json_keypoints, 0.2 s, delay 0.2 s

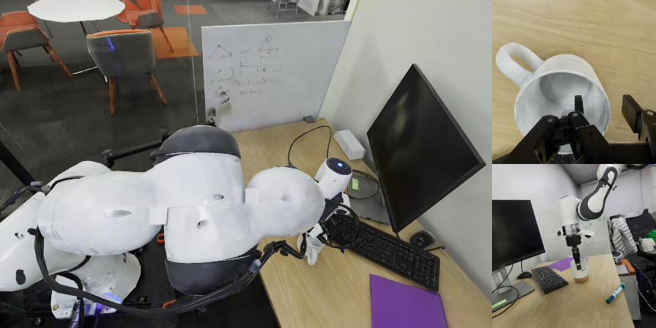R 629 -4 98, 0 0 -100, -28 96 0, 46. Camera 230 -324 892, 27 62 -74, 95 -31 8
{"arm": {"points": [628.7, -4.1, 217.6, 638.0, -35.8, 97.6, 619.2, 27.8, 97.7]}}

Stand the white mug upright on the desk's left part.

{"arm": {"points": [628.2, -3.8, 217.9, 631.7, -16.2, 97.9, 624.3, 8.9, 97.9]}}
